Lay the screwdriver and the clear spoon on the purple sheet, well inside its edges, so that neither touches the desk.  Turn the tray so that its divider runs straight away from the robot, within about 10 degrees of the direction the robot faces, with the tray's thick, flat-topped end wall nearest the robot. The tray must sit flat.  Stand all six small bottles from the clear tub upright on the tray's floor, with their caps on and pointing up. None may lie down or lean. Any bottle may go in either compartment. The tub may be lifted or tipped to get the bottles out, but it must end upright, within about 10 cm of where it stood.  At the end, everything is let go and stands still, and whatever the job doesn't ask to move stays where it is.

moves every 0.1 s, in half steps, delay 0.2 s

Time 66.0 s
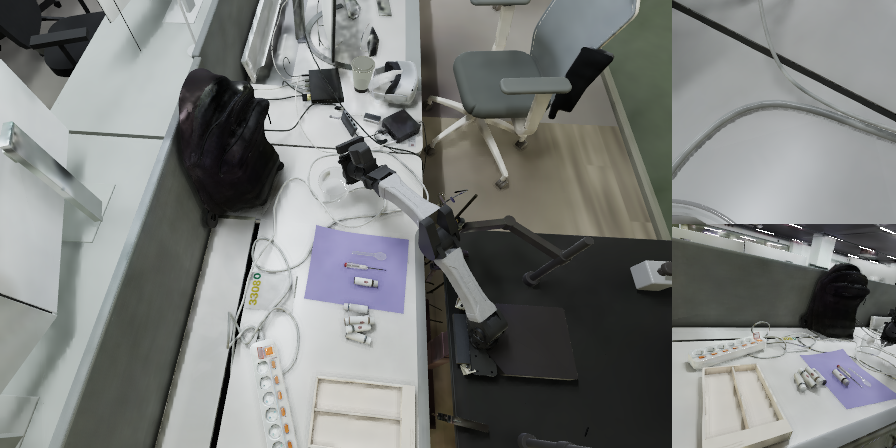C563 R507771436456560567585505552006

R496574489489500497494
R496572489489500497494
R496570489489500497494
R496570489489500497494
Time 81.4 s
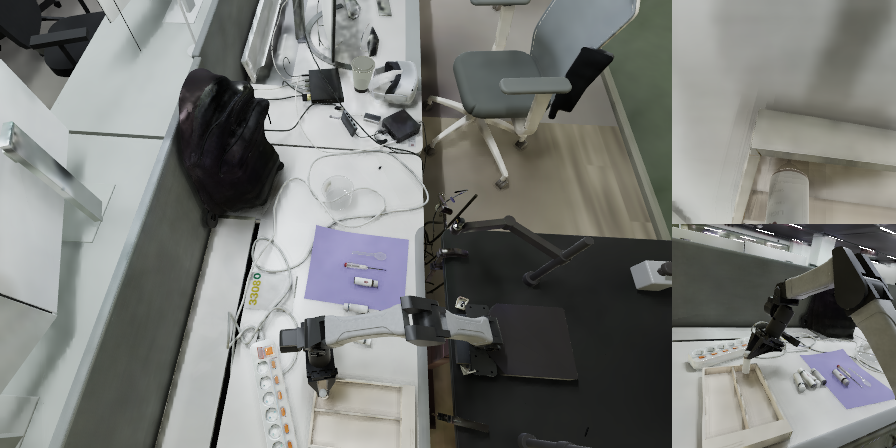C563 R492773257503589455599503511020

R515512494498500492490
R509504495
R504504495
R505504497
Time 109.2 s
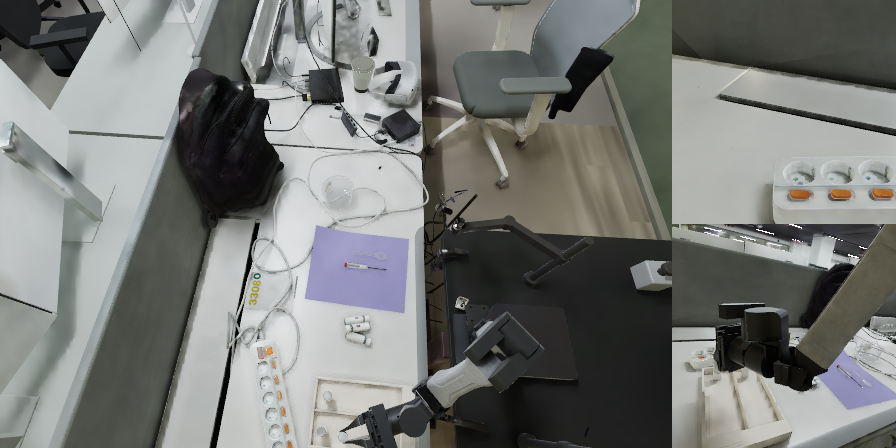C563 R504762232406518471470500595020

R508584510508500489490
R508572510506500490490
R506566510507500492490
R506562510506500490490
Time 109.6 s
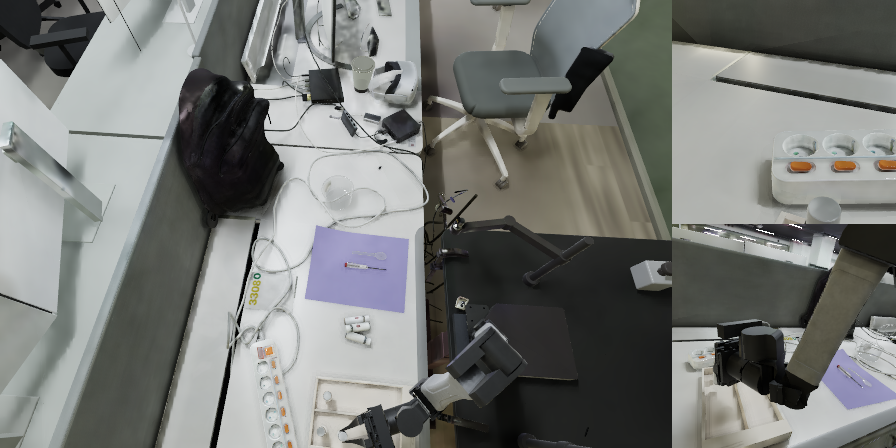C563 R504770232406518471471500596020

R508558510508500489490
R507550508506500490490
R507548508507500492490
R507548508507500492490
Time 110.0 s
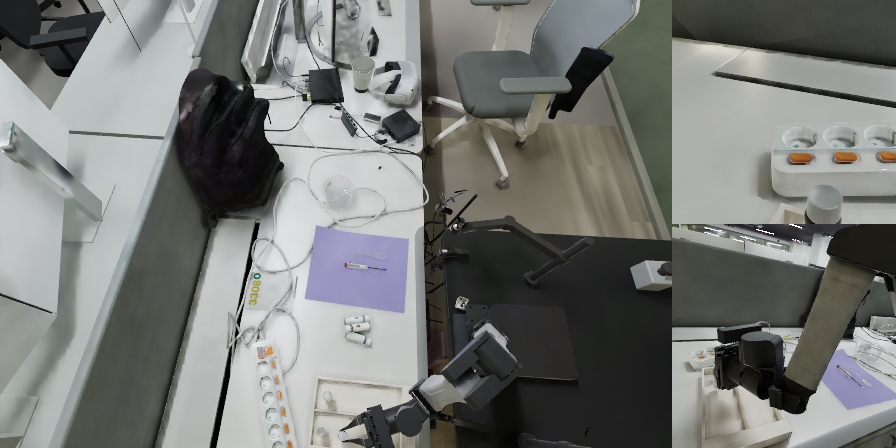C563 R504772232406519471471500596020

R507548508506500490490
R507540508507500492490
R504522503
R503514501
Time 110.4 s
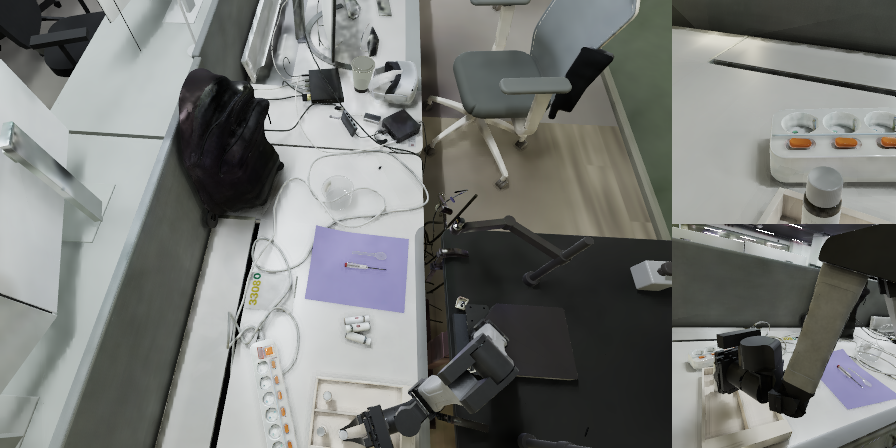C563 R505776232406521472471499596020

R503512501
R503512501
R503512501
R503512501
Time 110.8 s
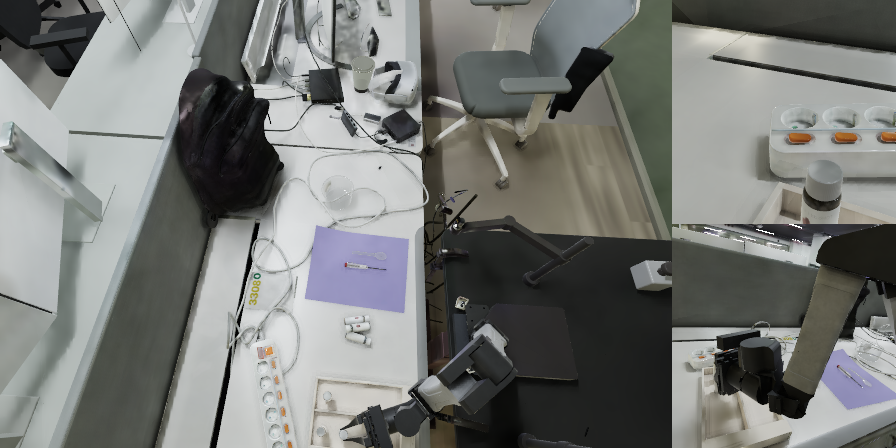C563 R505777232407521472471499596020

R501512502503498496533
R501510502503498496533
R503510501501498497529
R498490497497500504508
R495482496
R496486497
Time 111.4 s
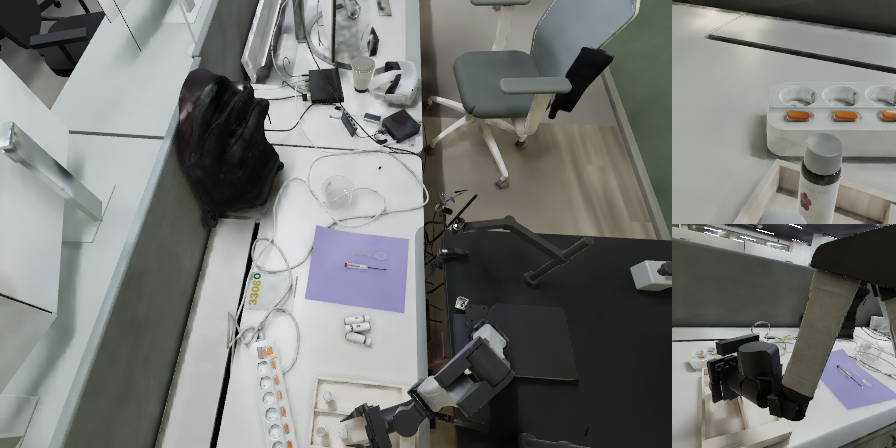C563 R506780233407525472471497596053

R498488497
R499488498
R503490501
R507490501
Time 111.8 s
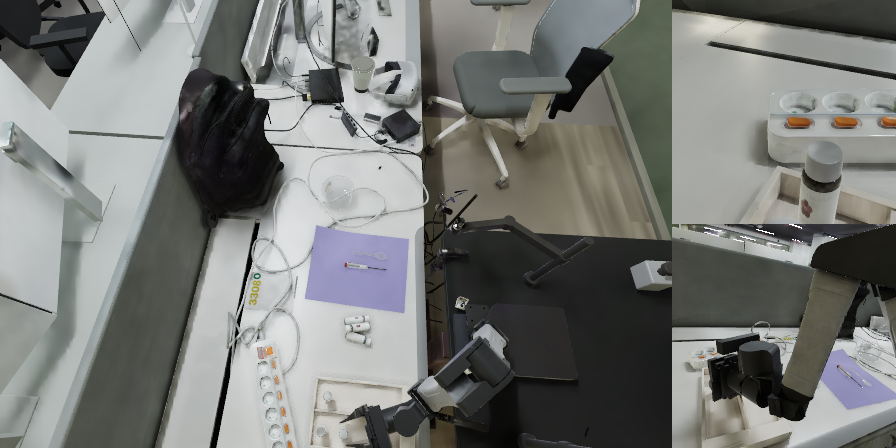C563 R506780233407524472471498596052

R524486507
R539480513
R552460515
R555440513496502505500
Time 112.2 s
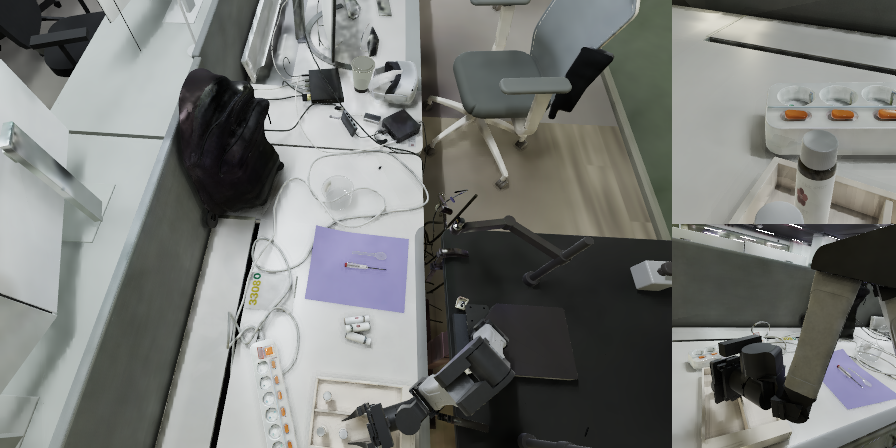C563 R508781234407525472470497596052

R546430538495512503485
R539436565496522497485
R526460609497536490495
R518478639496548489505
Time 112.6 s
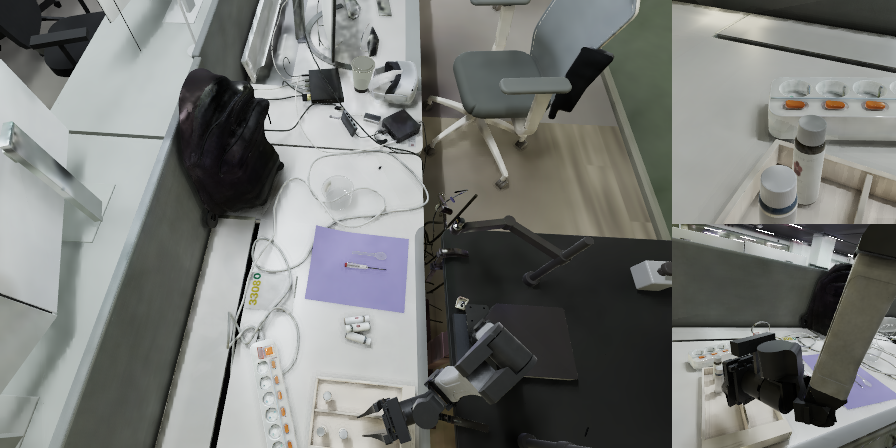C563 R517776237408526471469497595041

R512494665497558486500
R512502674496560484500
R514500669494560485500
R513500664493558488500
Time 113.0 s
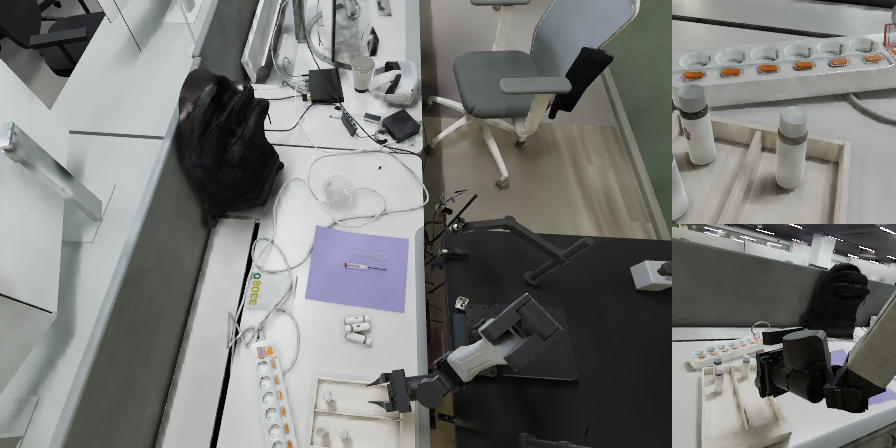C563 R523774260407538494492496600036

R510506634492548490500
R510516609494540494500
R509518561495522496500
R509518532496512497500
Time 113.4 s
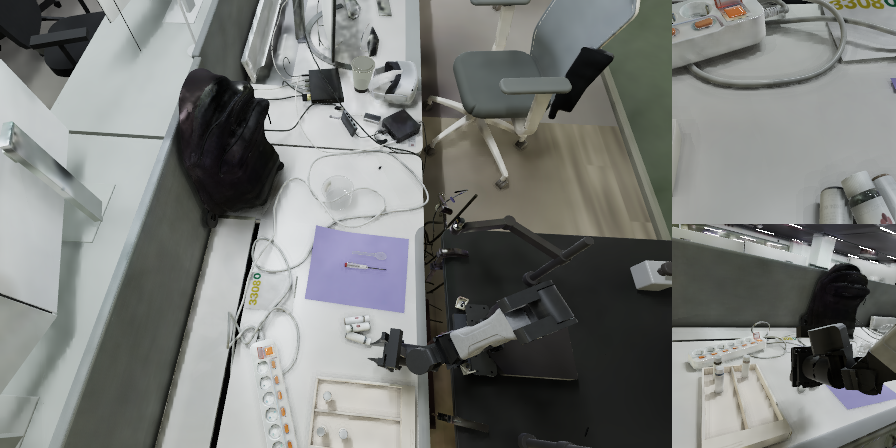C563 R524775287414546521523497597036

R506514510
R506512506
R506510506
R504508507
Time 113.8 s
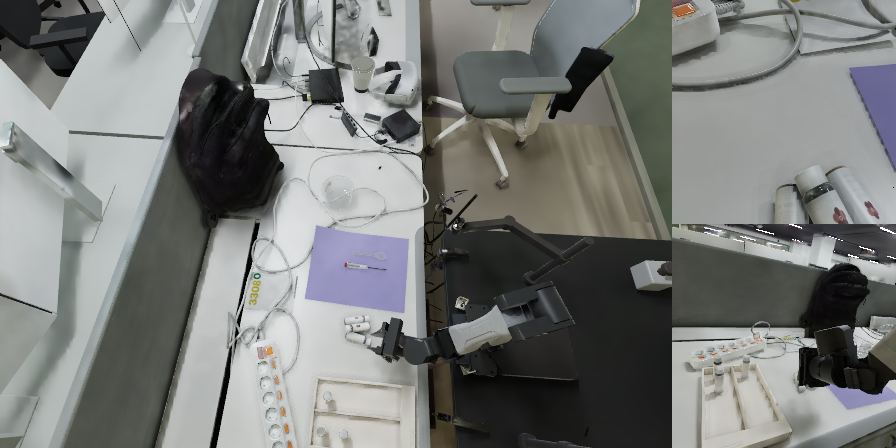C563 R525777292415546527529498596036

R506508506
R506508506
R505506504
R502504503
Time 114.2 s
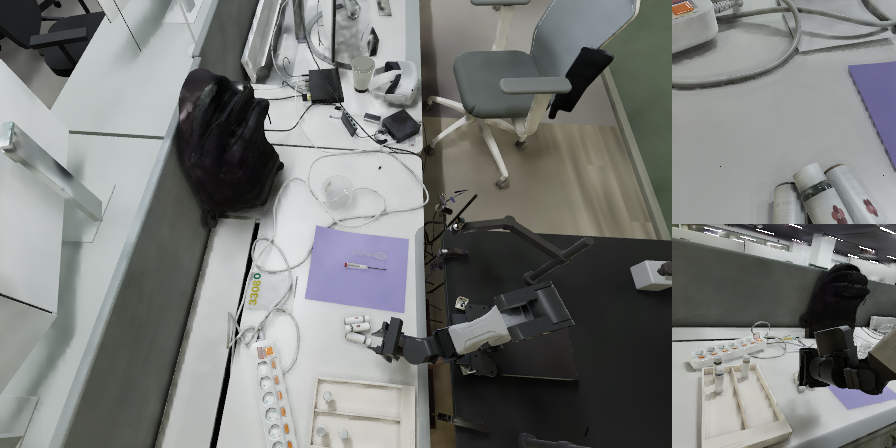C563 R525777292416546527529499596036

hold
hold
hold
hold
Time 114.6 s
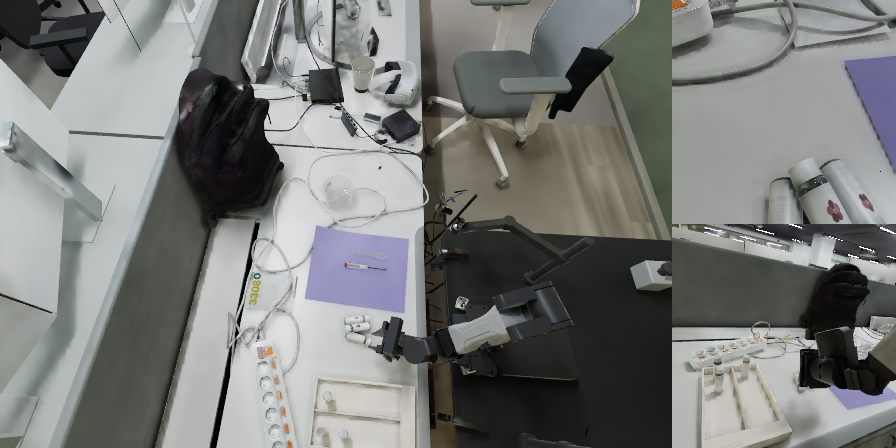C563 R526778293416547527530499595036

R496504500
R492510502
R485524506
R477534508
R482542505
R485540502
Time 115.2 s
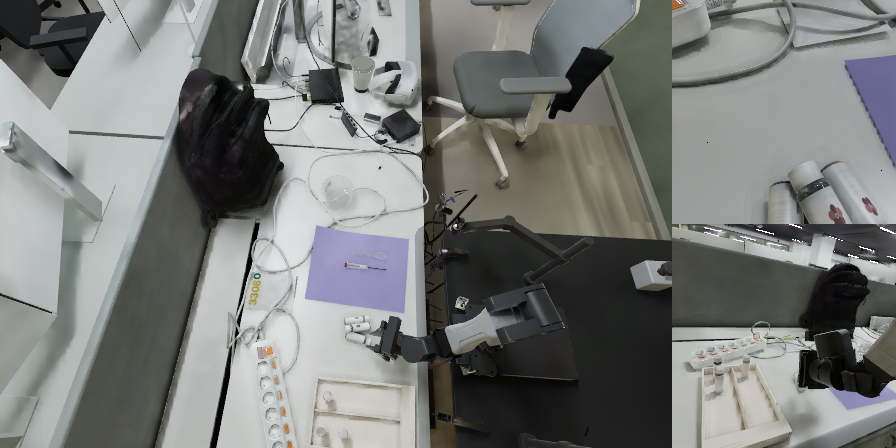C563 R524780293416547528531500595036

R487526498
R490516499
R490504499
R490498499
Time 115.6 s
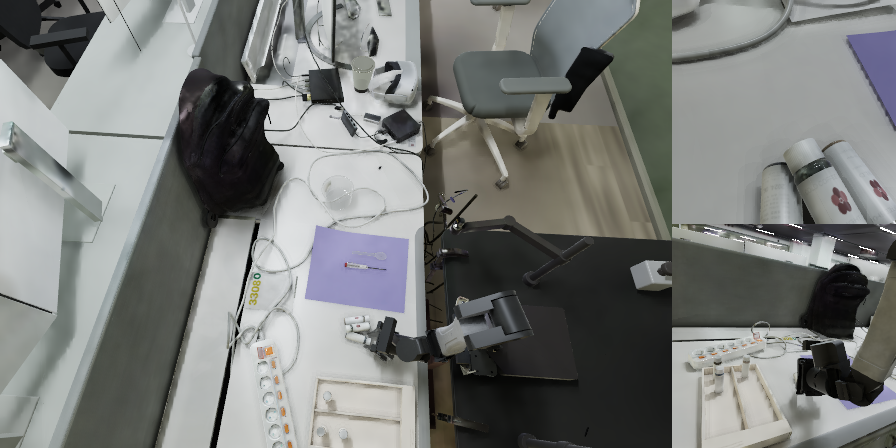C563 R523788294417548528531500595036

R490494499
R490494499
R490494499
R490494499
R490494499
R490494499
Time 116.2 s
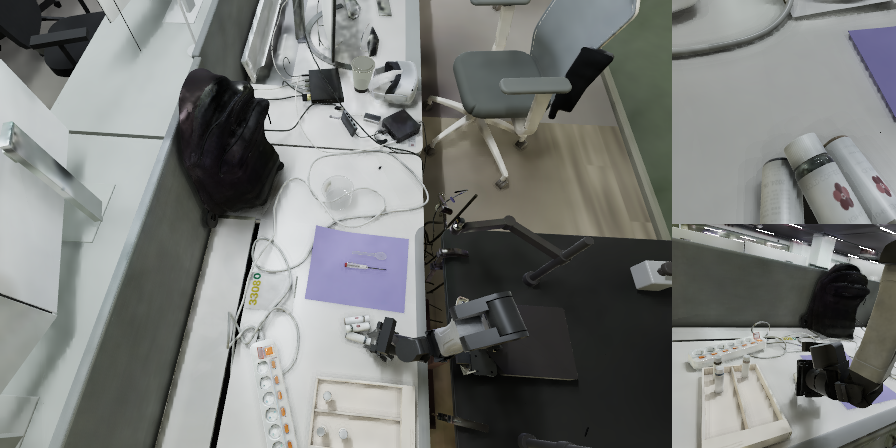C563 R523788294417548527531500595036

R490494499
R489494497
R492496498
R495498498
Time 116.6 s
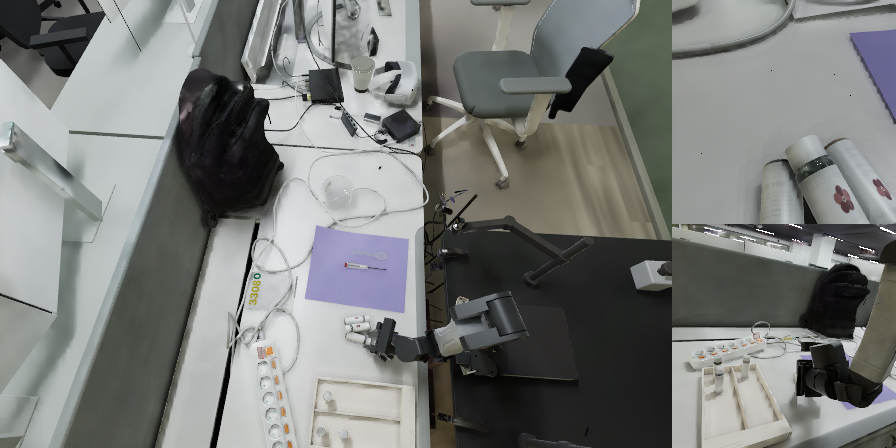C563 R523788294417548527530498595036

hold
hold
hold
R500500500500500500464
R500500500500500500464
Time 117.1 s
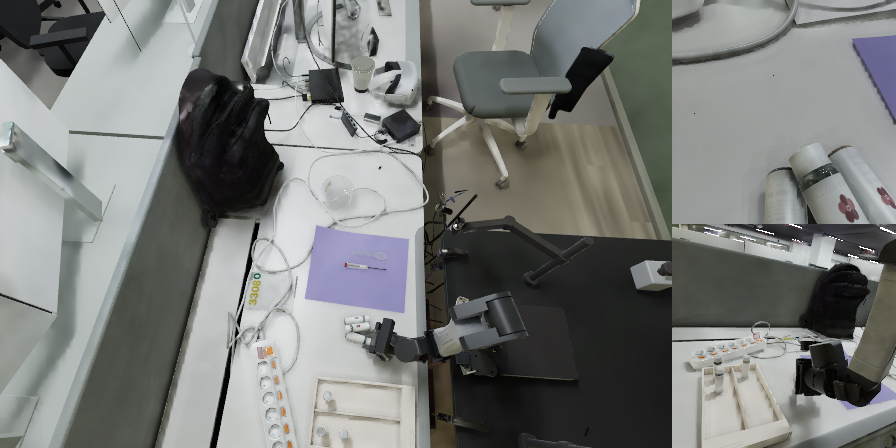C563 R522788294416547527530499595036

R500500500499500498479
R500500500499500498481
R500500500500500500481
R500498500500500500481
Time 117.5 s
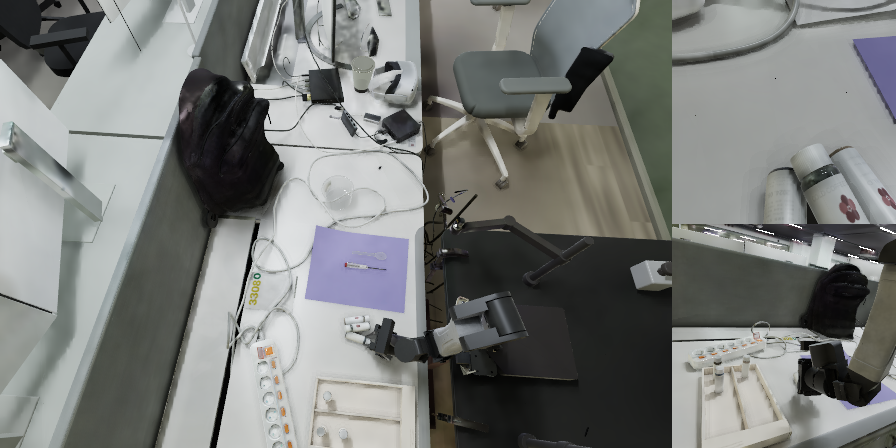C563 R522788294416547527530499595020

R503498498
R504498500
R514494497
R521490493
R532472491
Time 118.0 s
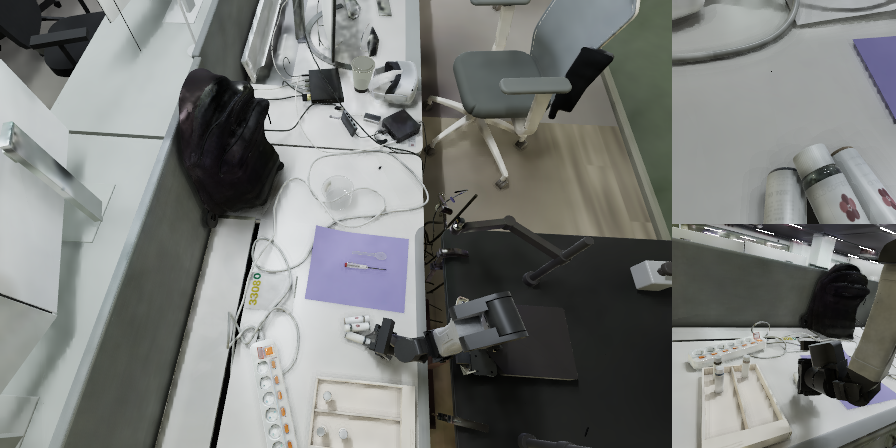C563 R522788294416547527530499595020

R540456489
R533432486492504502490
R521418484485506502490
R495410466463512495490
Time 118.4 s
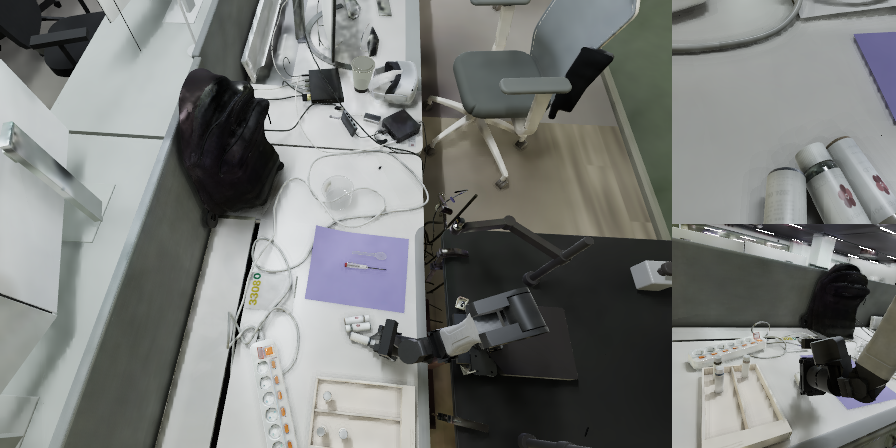C563 R526785293418551526528496596020

R462400443442514495490
R438404422422522491490
R438418413410530482490
R442438409404538471490
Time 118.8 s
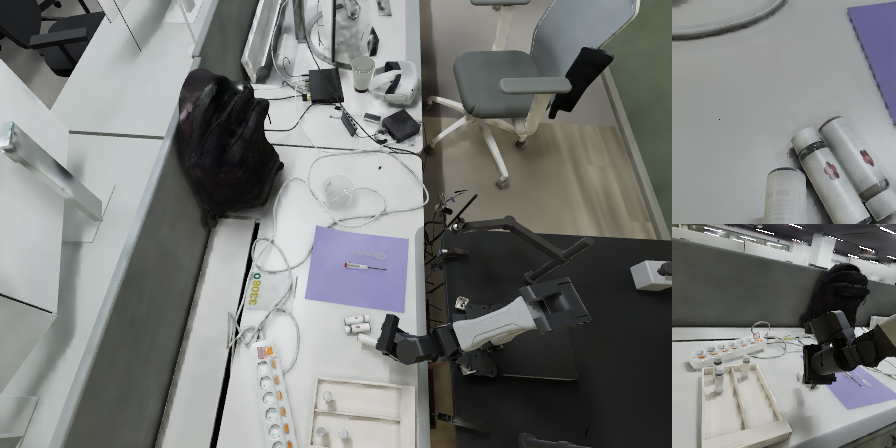C563 R529775289429566522533504594020

R448454406404544464490
R453466407408550458490
R455468411412556453490
R454474413417562450490
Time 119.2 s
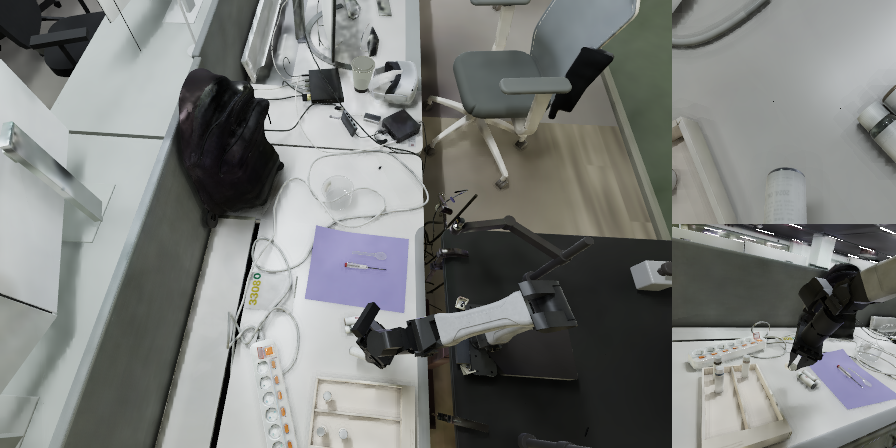C563 R522766279448585503555531578020

R456476417422566447490
R457482419429568443490
R457484423435570440490
R459492431443568443490
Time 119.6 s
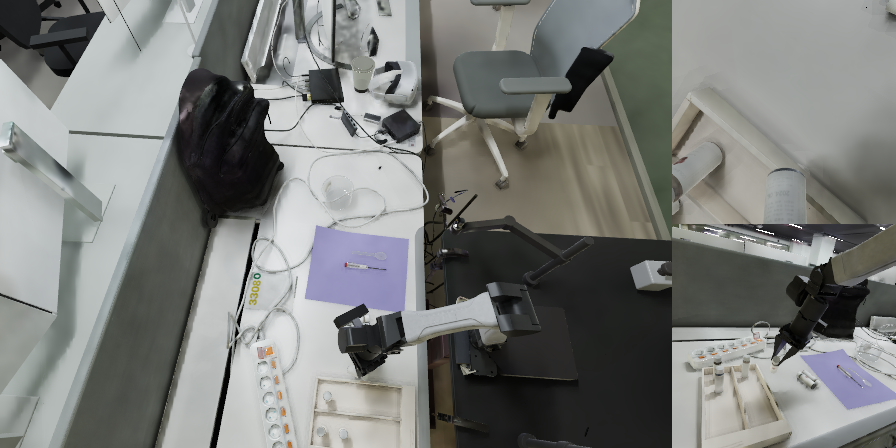C563 R517764267474595482584532544020

R462500439450564443490
R470518455462552457490
R477532467473540467490
R485542481482526480490
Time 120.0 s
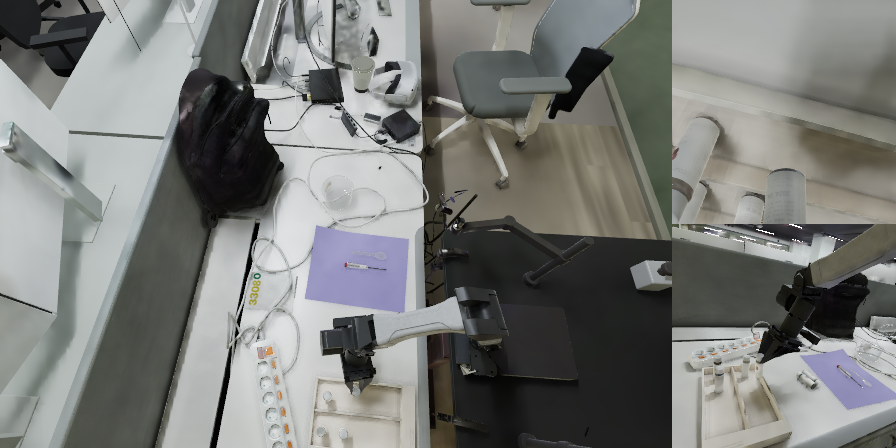C563 R513764259493593464598513513020

R490550490490516487490
R495548496495510491490
R504548500497506490490
R510544501499506489490
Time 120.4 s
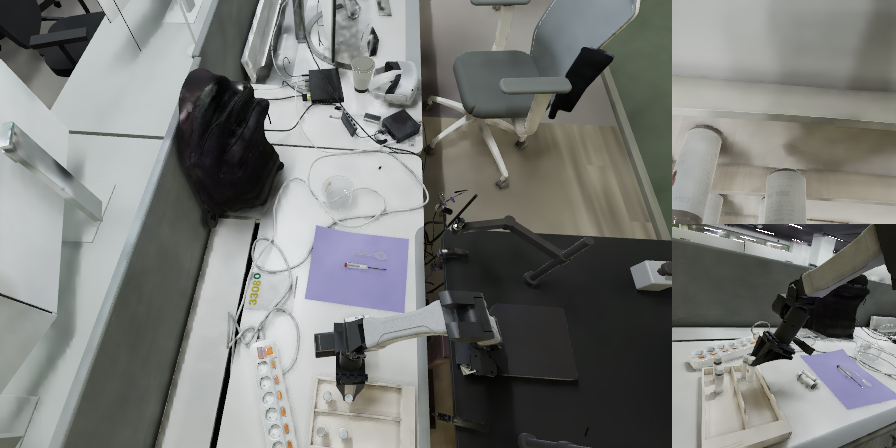C563 R508769255496589455600504497020

R511542503499504489490
R514536504499504489490
R514532504499504489490
R513526502500504491490
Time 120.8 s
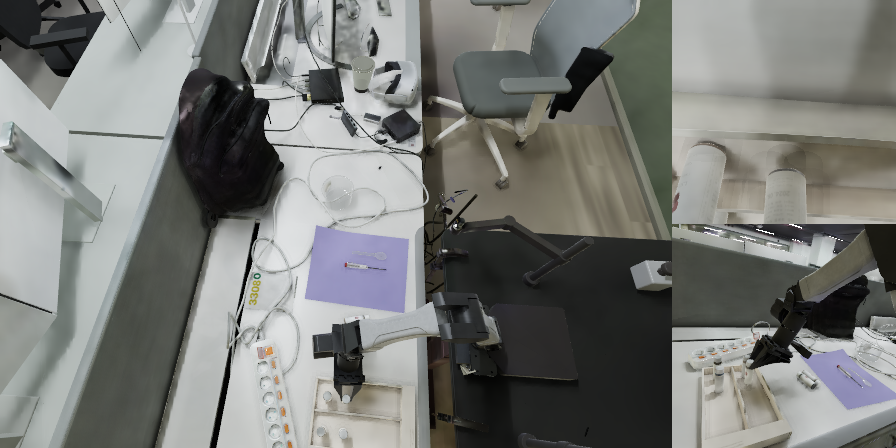C563 R507772254496589455600503496020

R513524502498504492490
R513522502499504494490
R514522501498504492490
R514520501500504491490
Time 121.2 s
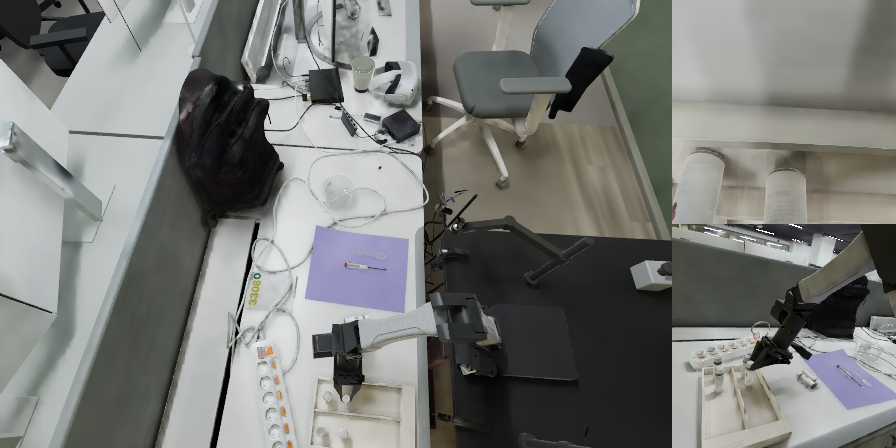C563 R507773254496589454600503496020

R507514501499502494490
R503506501
R503506501
R504506500
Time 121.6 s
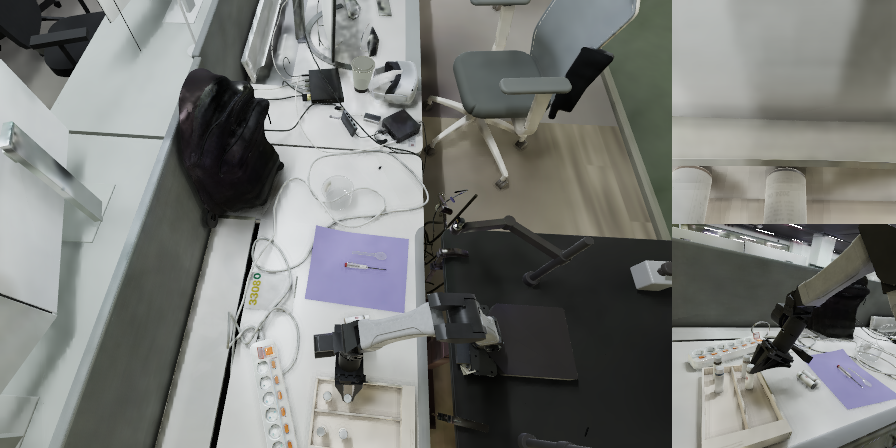C563 R508775255498589454600500495020

R504506500
R504506500
R504506500
R504506500
R503506501
R504506500
R503504501
R504506500502500499533
R503504501502500499533
R503504501504500500529
R491492500502500503508
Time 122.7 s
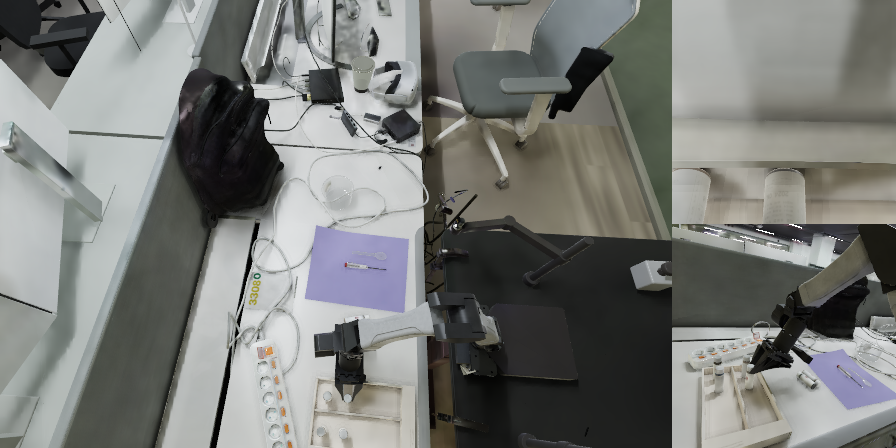C563 R509776255499588453600498494033

R488484500
R488482500
R490482499
R490484499
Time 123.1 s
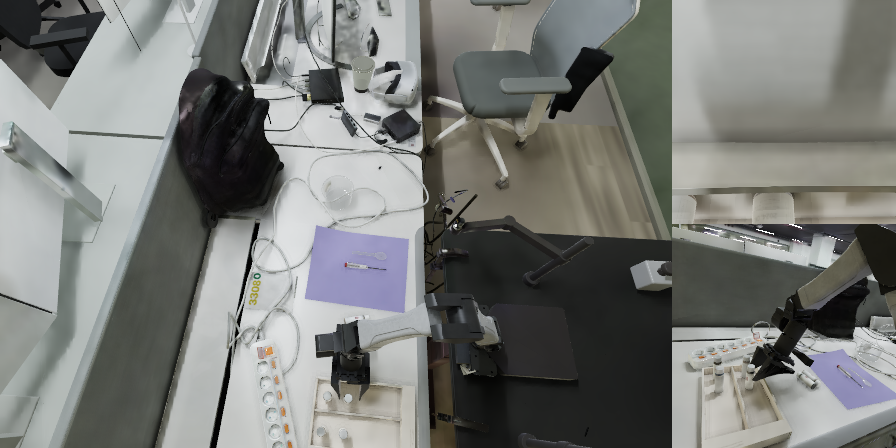C563 R510778255500589454600496494052

R490482503
R490482508
R491478525498500505500
R489474543499500507500
R488456561500496512500
R488438569501492513500
R492428568506472527487
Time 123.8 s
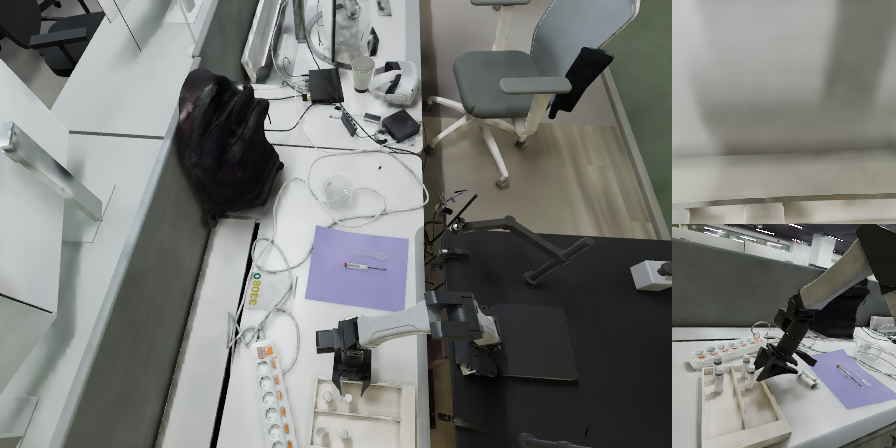C563 R512778259503589455599493493052

R496426566510454538487
R506442568517430548500
R513460573522412552500
R522474577526400552500
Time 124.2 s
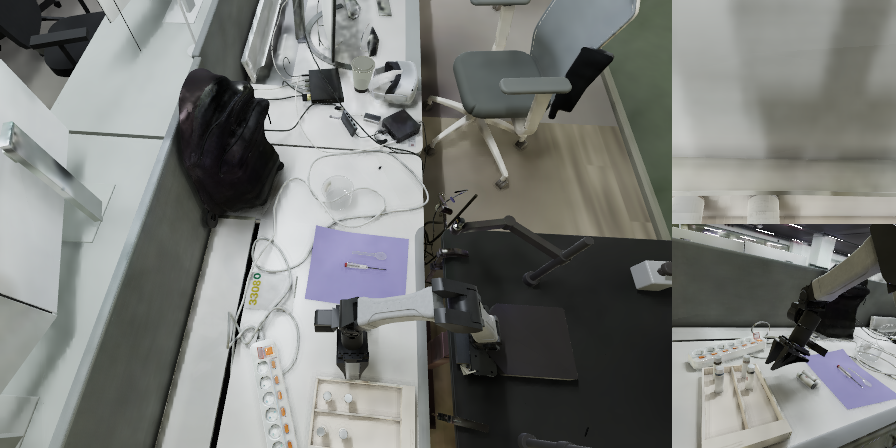C563 R512771269503590457600498503037

R525480582529394548500
R527480586530390545500
R525478589531388543500
R525476591530388538500
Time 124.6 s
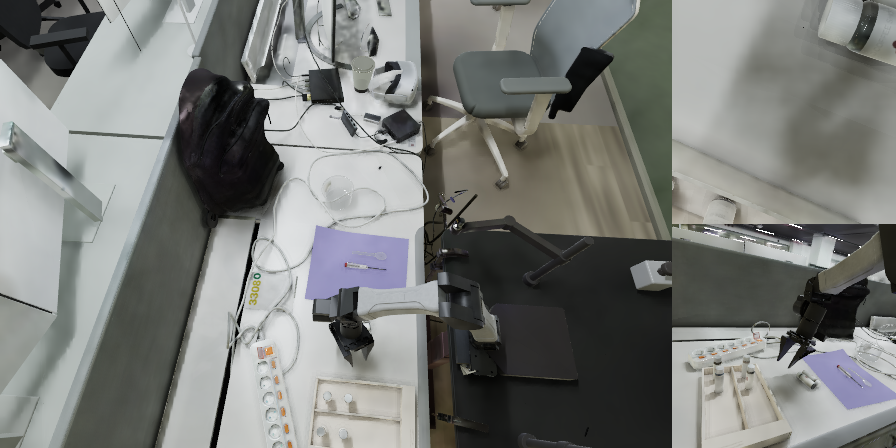C563 R516769277503594466591512541039

R526476593530386534500
R525476594529386527500
R525476594529386523500
R523478590526392518500
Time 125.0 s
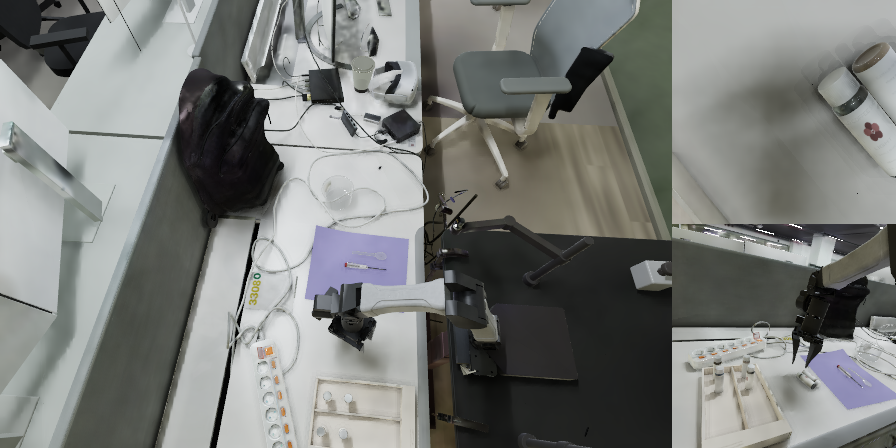C563 R522768289504598481549515586039

R524480585526398513500
R524486567520420507500
R525492550514442501500
R517496531509464500500
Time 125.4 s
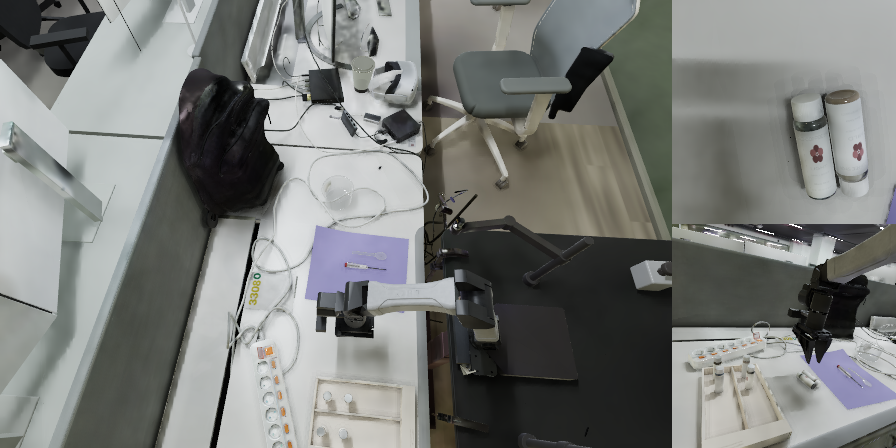C563 R525765300502600494500506600039

R513496520504480500500
R510494515503488501500
R510494510501492502500
R509494509
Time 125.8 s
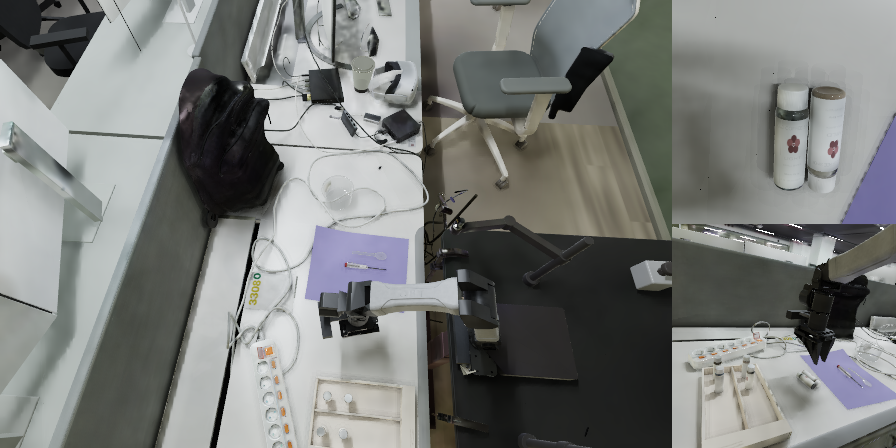C563 R526765304503600498482502598039

R511494508
R507494508
R503496505
hold
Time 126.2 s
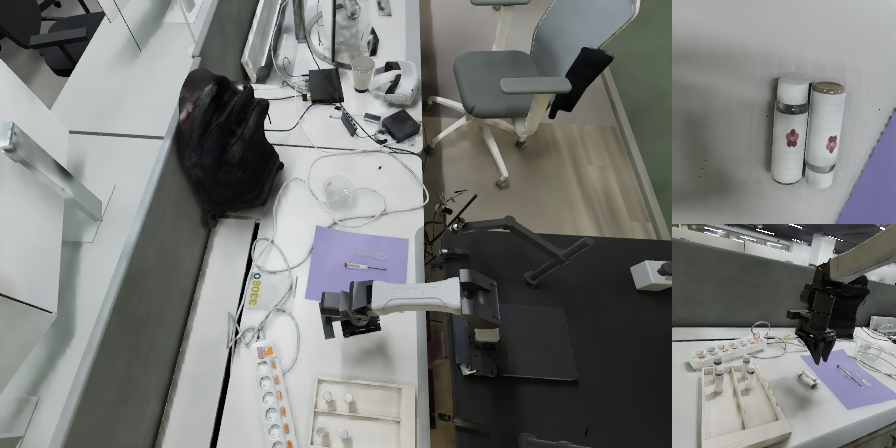C563 R527764304503600498480502598039

hold
hold
hold
hold
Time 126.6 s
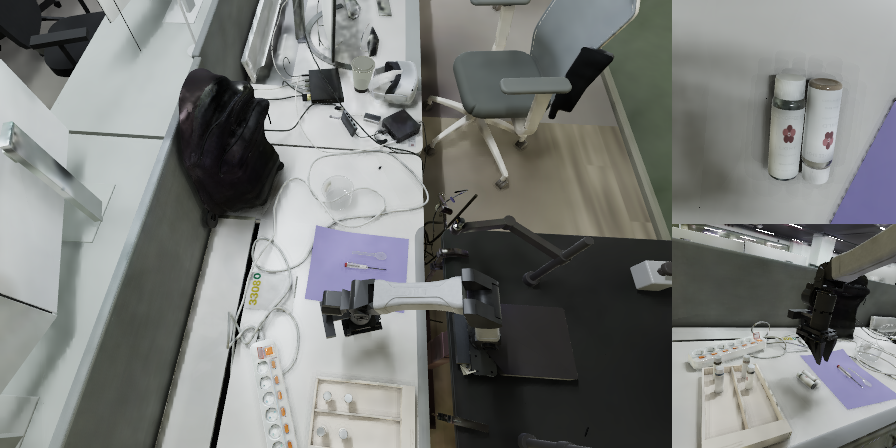C563 R528764305502600499479502598039

R492504498
R486508496499502498500
R459522493500504496500
R432536490501506493500
R404556485500508488500
R399566478503512485500
R403572474502510487500
R411574472503510489500
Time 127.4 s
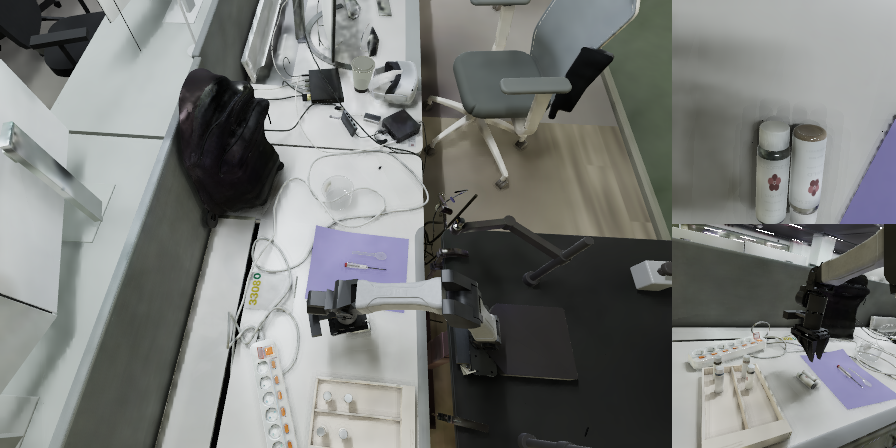C563 R517768305505600499482502598039

R441576476502508492500
R462580482502506495500
R484572484502504495500
R488566486
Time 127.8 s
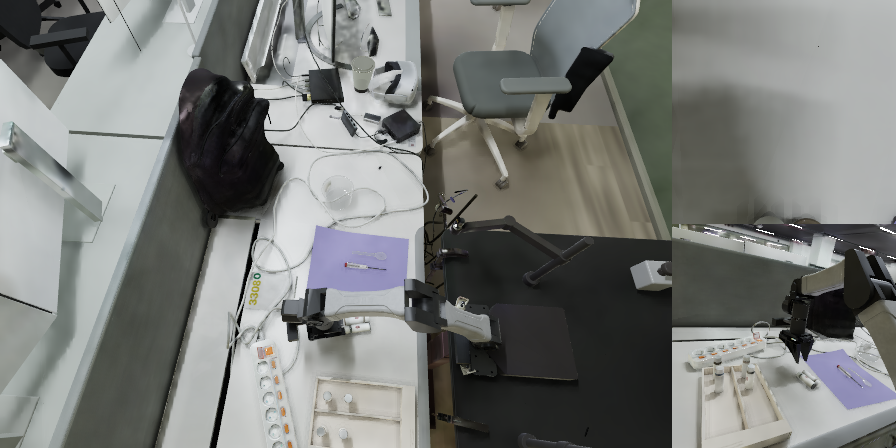C563 R506779304510600499485502599039

R492552486
R503546485501502493500
R512542484500502491500
R515540485500502491500
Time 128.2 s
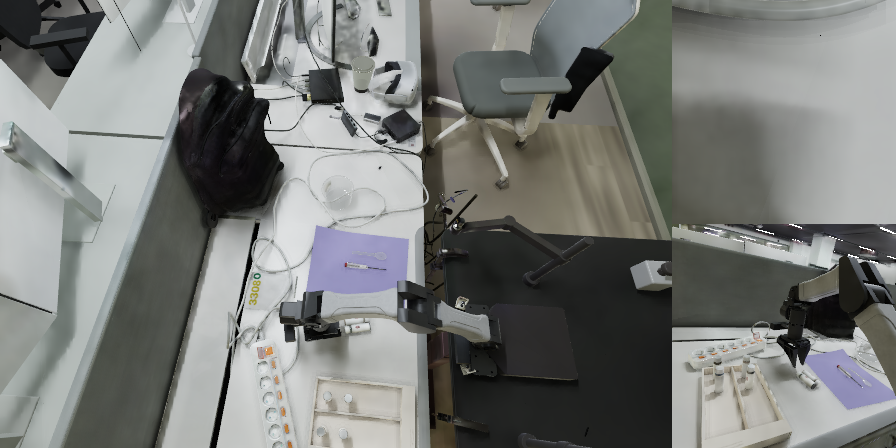C563 R503783304507600500486501599039

R526534485500502488500
R530526488500502491500
R534520488501502493500
R534506490
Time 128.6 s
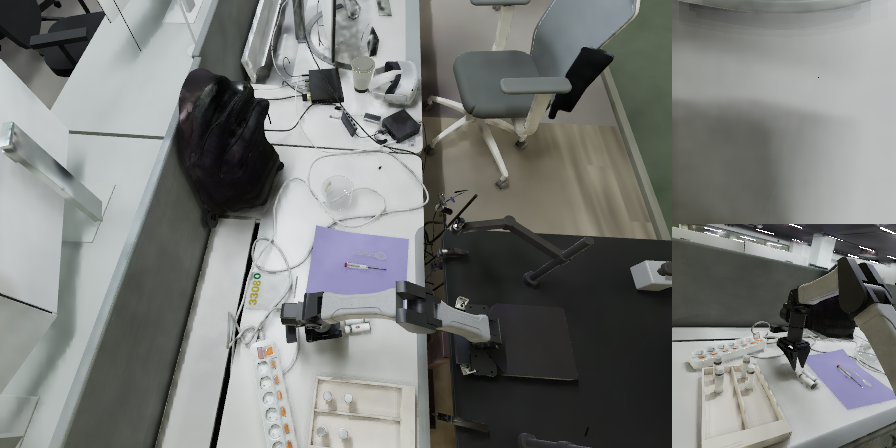C563 R504787304509600500486502599039

R526492493
R519488494
R519494494
R521500493
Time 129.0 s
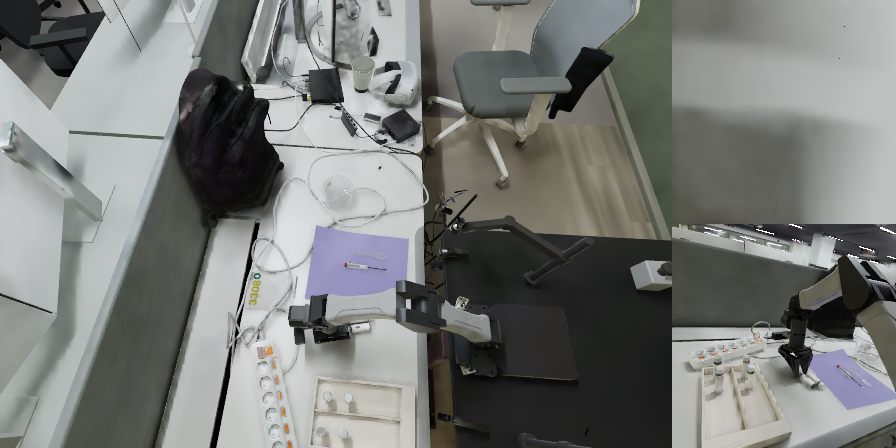C563 R510789303512599500486502599039

R517504493
R512502493
R506500494
R502496495
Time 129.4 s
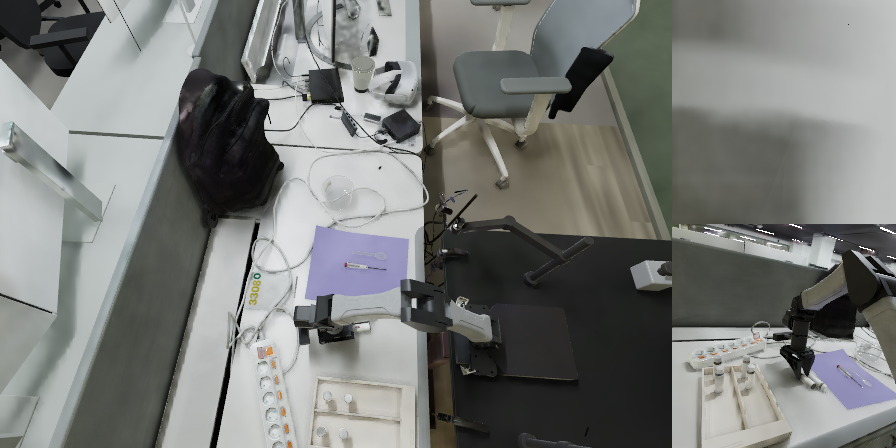C563 R513790303511599500486502599039

R497496495
R497496495
R497496495
R498496497
R498496497
hold
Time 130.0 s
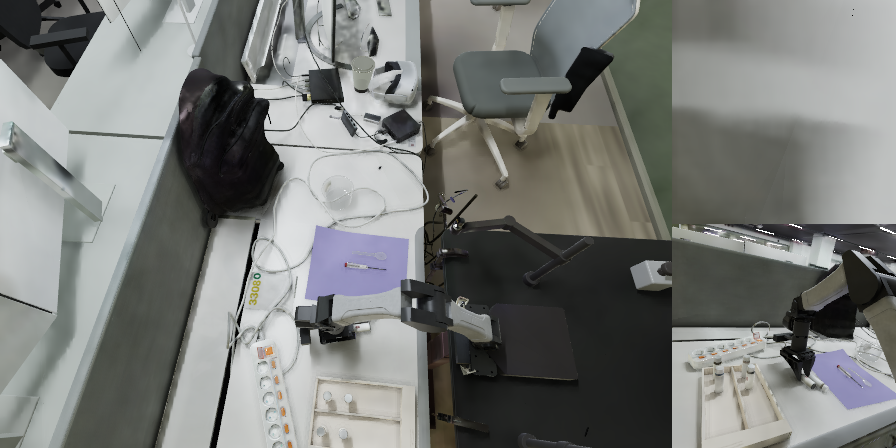C563 R514790303512599500486502599039

hold
R500500500500500500461
R500500500500500500461
R500500500500500500476
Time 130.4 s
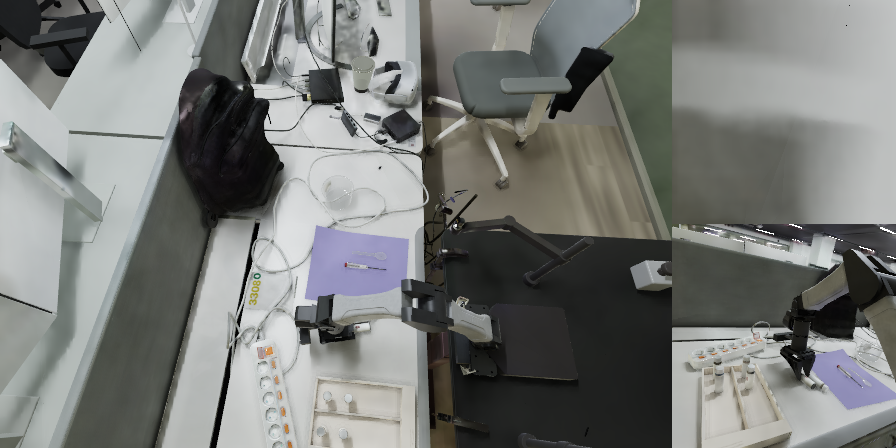C563 R514790303511599500487502599032

R500500500500500500480
R500500500500500500480
R500500500500500500480
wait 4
R500496500
R500490500
R499468498
R497444499
R491418491503496510490
